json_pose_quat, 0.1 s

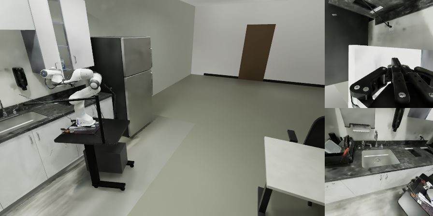R 282 -116 497, 31 -91 -29, 94 33 -2, 2. Camera -1179 1818 972, 10 -91 -39, -99 -11 0
{"arm": {"position": [0.282, -0.116, 0.497], "rotation": [0.481, 0.460, 0.658, -0.352], "gripper": 0.002}}

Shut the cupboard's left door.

{"arm": {"position": [0.277, -0.154, 0.496], "rotation": [0.497, 0.457, 0.652, -0.345]}}
